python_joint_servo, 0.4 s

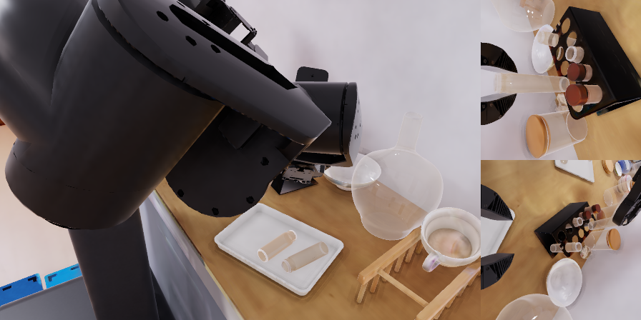R joints 49 -69 -20 -136 -47 29 18, 312 -223 178, 41 59 -69, 77 -63 -8, 45. L joints 83 136 58 -116 -76 -8 -35, 480 45 203, 58 -40 -70, 56 83 -1, 28. Camera -85 -708 580, 42 74 -53, 87 -49 0
right.servo_j([0.861, -1.199, -0.341, -2.366, -0.821, 0.508, 0.310])
right.gripper.move(0.045)
left.servo_j([1.457, 2.376, 1.005, -2.025, -1.325, -0.133, -0.614])
left.gripper.move(0.028)

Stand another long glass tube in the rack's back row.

right.servo_j([0.955, -1.480, -0.370, -2.317, -0.318, 0.311, 0.521])
right.gripper.move(0.044)
left.servo_j([1.455, 2.378, 1.004, -2.022, -1.325, -0.135, -0.613])
left.gripper.move(0.015)
